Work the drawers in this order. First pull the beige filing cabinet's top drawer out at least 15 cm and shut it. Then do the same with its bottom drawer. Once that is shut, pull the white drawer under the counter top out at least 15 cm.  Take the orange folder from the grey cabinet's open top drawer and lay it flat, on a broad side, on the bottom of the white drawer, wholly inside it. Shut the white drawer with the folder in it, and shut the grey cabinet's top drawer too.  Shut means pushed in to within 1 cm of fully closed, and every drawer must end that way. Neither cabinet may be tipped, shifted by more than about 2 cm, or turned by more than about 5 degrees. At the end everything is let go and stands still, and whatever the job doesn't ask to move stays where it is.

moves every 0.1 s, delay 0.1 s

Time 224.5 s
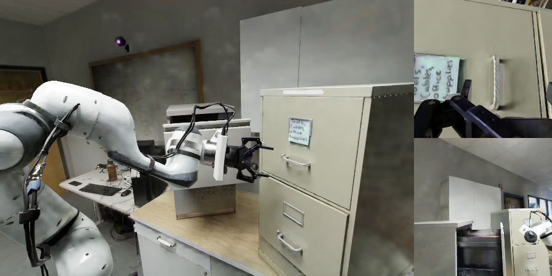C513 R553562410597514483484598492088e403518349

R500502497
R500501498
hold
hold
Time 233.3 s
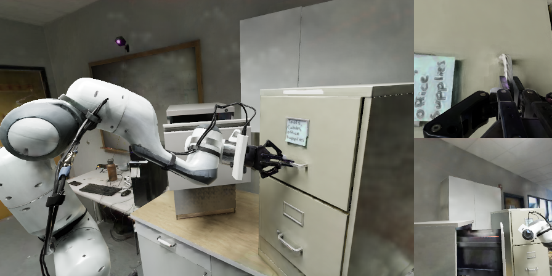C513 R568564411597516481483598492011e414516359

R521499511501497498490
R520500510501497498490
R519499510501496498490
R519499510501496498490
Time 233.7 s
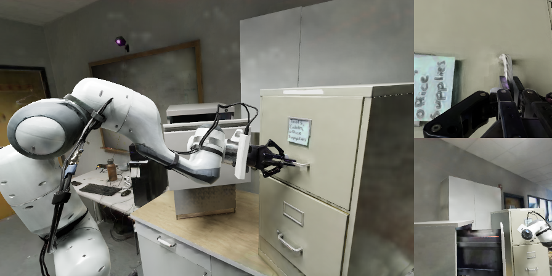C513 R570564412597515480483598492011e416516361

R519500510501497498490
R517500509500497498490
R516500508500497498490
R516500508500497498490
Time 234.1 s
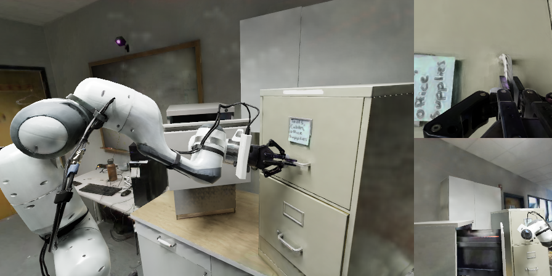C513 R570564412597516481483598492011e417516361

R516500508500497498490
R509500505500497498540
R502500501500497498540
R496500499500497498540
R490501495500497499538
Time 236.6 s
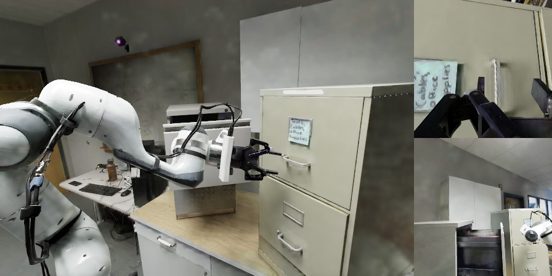C513 R557563409597515483484598493060e405517352

hold
R502499500
R502500501
R502500501
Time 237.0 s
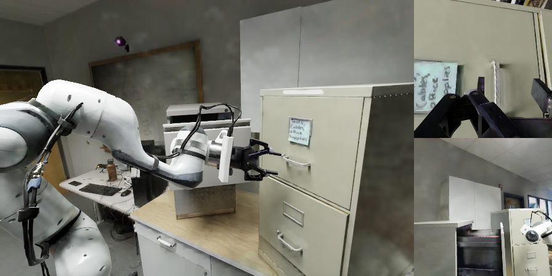C513 R556563408597515483484598493060e405518351

R502500501
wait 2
R501500501
R502507502e504499503
R505523503500501501500e512498510
R508549505500502501500e523496519
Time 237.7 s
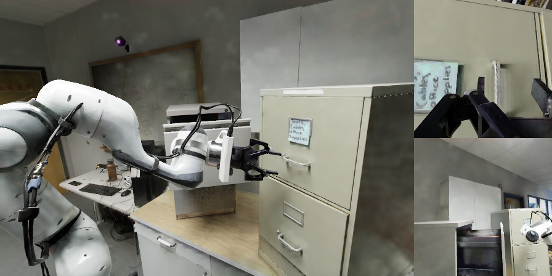C513 R556563408598514483484598492060e406517352

R510576506500504502500e537495531
R510600506500505502500e549496542
R507614506500505501500e558499552
R503620505500503500500e563504558
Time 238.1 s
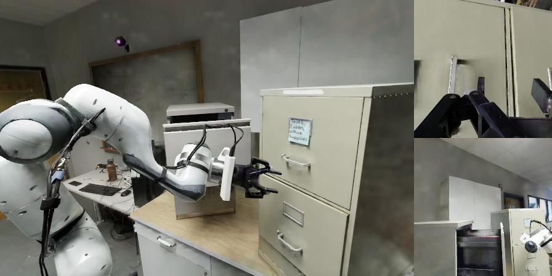C513 R557584409597516480482598491060e414517358

R497620503e564510562
R492613501501499498500e561516562
R488603499502498497500e555521559
R486588497503497497500e548523552
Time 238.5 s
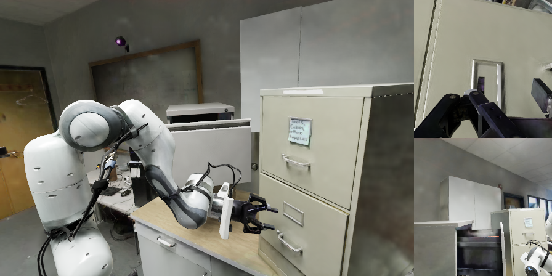C513 R555619409597516480482598490060e429519374

R487569497503497498500e537522543
R492547498502497498500e526517530
R497525498e515510517
R500511498
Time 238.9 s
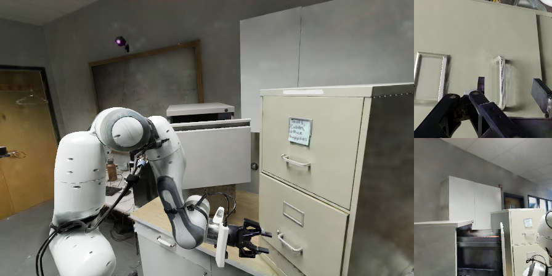C513 R551639409597515483483598490060e440524386

R501503498
hold
hold
hold
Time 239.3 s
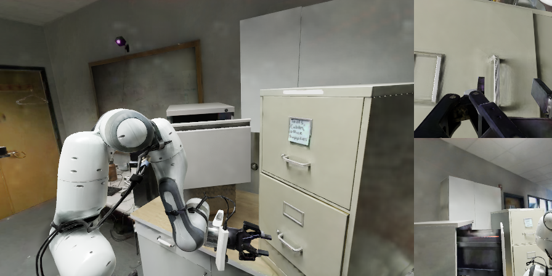C513 R551641409598514484484598490060e441525388

hold
R500501498
R500501498
R500502498
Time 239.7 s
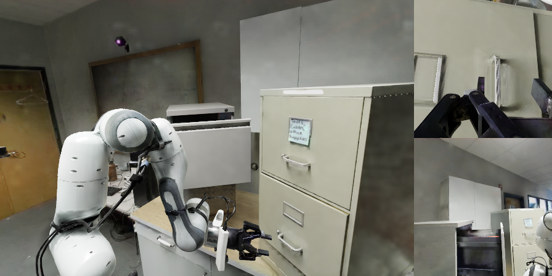C513 R551641409598514484485598492060e441525388

R500502499
R500502499
hold
hold
hold
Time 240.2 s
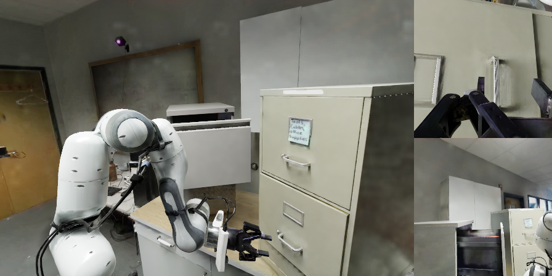C513 R551641408598514484484598492060e442525388

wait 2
R515500503500500500485
R530502506500500500485
R537503507500501500488
R545507509
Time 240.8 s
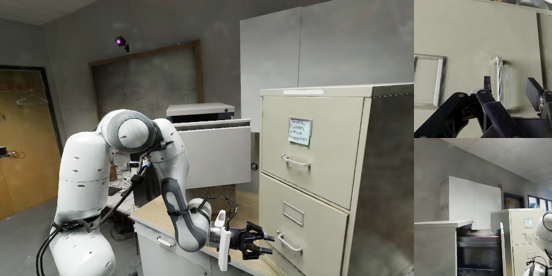C513 R554640409598513484486599492046e443526389

R549510511
R546510511
R534509509499500503500
R522508507499499503500
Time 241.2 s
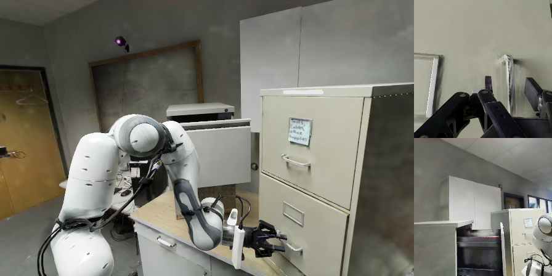C513 R566641411598512483487599493045e449530392

R511506505499499503489
R505504503499499503489
R501503502499500503488
R500502501
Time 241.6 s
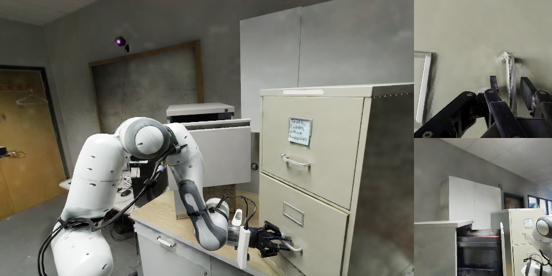C513 R570642412598512483486599493033e451532394

R499502501499500503467
R498502501499500503470
R497502500499500503473
R495502499499500503483
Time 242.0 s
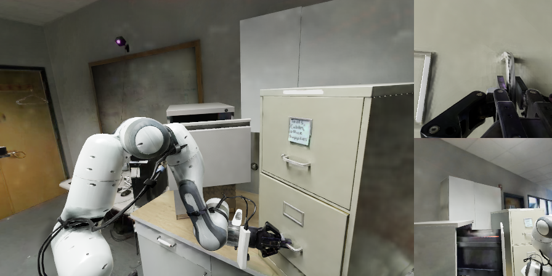C513 R569642412598512483486599493014e451532394

R489500496499500502489
R483500493499500502489
R470500486499500502489
R457500480
R444500474
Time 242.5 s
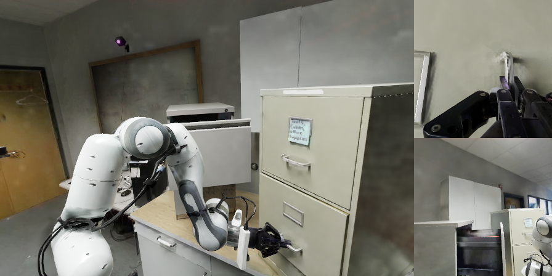C513 R569642411598512484486599493011e450531393

R435500469
R430500467499501503490
R441500472500501503490
R441500472500501503490
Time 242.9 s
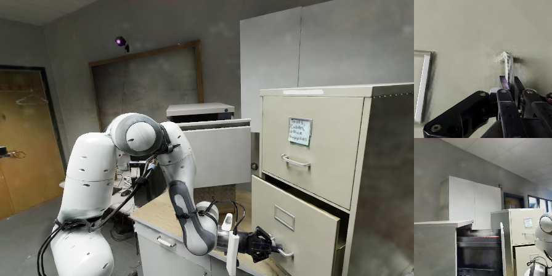C513 R560642407598512484487599492011e447528391

R441500472500501503490
R438500470
R447500475
R447500475
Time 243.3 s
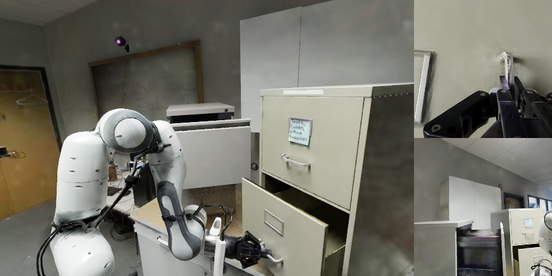C513 R547642400598512484487599492011e441524386

R450500476
R452500477
R455500479
R459500481
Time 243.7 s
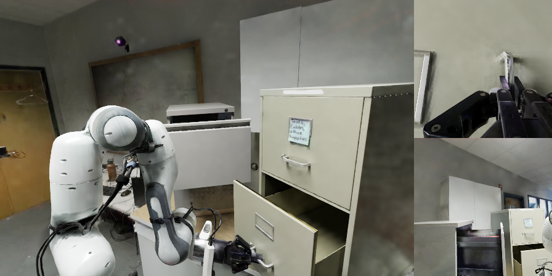C513 R539642396598512484486599492011e437522383

R463500483
R467500485
R475500489
R482500492
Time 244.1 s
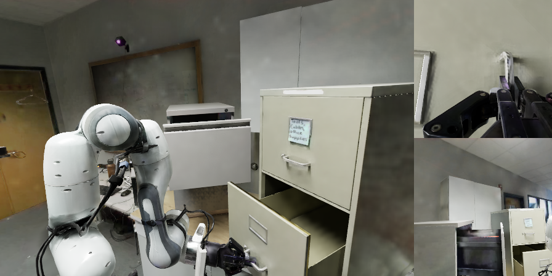C513 R533642393598513484486599492011e435521380

R488499495
R491499497
R492500497
R492500497
R492500497
R492500497
R492500497
R492500497
R492500497
R492500497
R492500497
R492499497
R492500497
R492500497
R492500497
R492500497
R506500504
R519500510
R527500514
R541500521
R553499527
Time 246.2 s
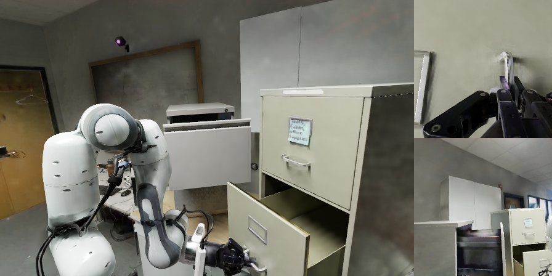C513 R534642393598513484486599493011e435521380

R561499531
R555499528
R557499529
R558500529
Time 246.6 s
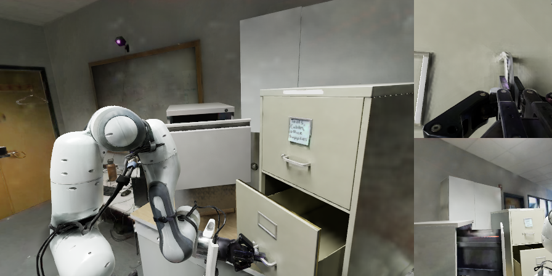C513 R544642398598514484485599494011e439523384

R561500531
R553500527
R555500528
R557500529
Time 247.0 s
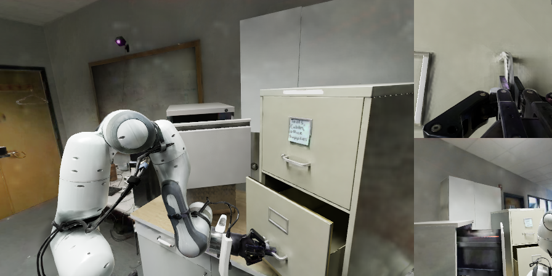C513 R554642404598514484485599494011e444526388

R549500525
R545500523
R541500521
R536500518
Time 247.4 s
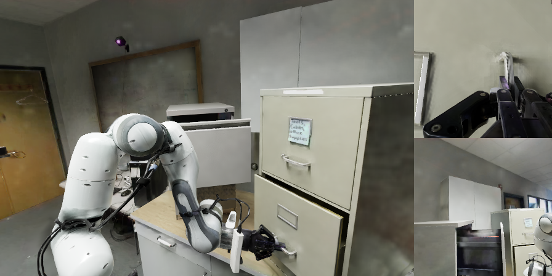C513 R564642409598514484485599494011e448529391

R532500516
R528500515
R525500513
R523500512
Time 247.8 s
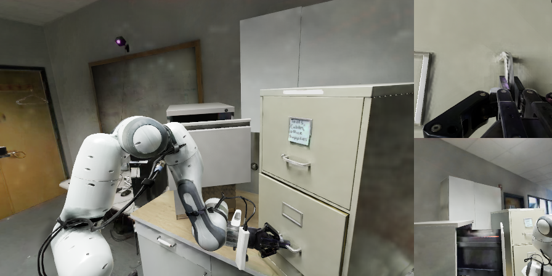C513 R568642411598514484485599494011e450531393

R522500511
R521500511
R520500511
R519500510
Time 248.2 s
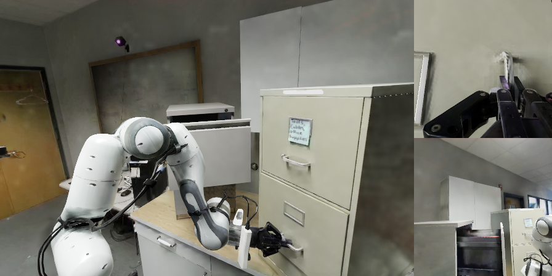C513 R570642412598514484485599494011e451532394

R519500510
R517500509
R516500509
R515500508
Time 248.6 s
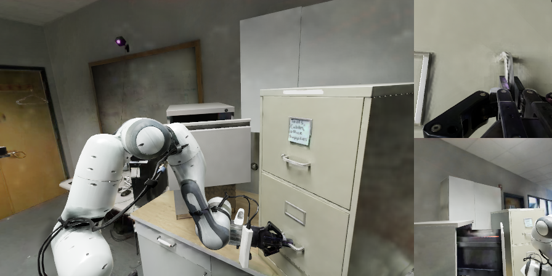C513 R571642413598514484485599494011e452532394

R515500508
R508500505498500501540
R501500501498500501540
R495500498498500501540
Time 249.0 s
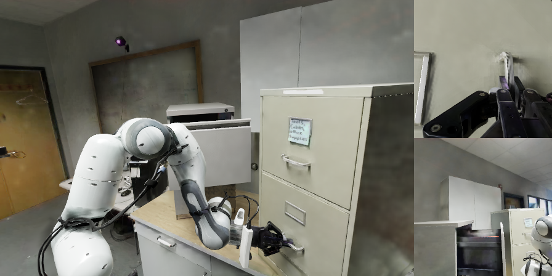C513 R572642413598514484485599494017e452532394

R488501495498500501538
R478500492498500501529
R470497491498500501520
R462493493499500500511
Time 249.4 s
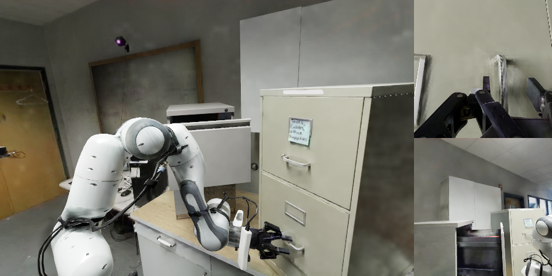C513 R569644411598514483484598493054e451532394

R457490494
R454495503500499501500
R452502511500499503500
R452507517500498505500
